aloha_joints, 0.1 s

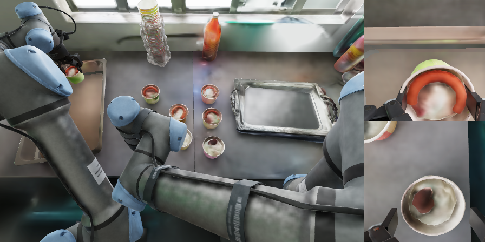R joints -21 -105 -111 -54 90 164, 313 145 76, 0 0 -100, -100 10 0, 87. L joints -61 -134 -65 -71 90 18, 735 560 72, 0 0 -100, 17 -98 0, 70. Camera 76 -3 748, 49 1 -87, 1 -100 -1
[-1.065, -2.346, -1.129, -1.236, 1.573, 0.317, 0.80, -0.362, -1.841, -1.930, -0.942, 1.569, 2.860, 0.99]

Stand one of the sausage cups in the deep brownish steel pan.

[-1.065, -2.370, -1.158, -1.182, 1.574, 0.317, 0.79, -0.363, -1.887, -1.963, -0.866, 1.569, 2.860, 0.99]
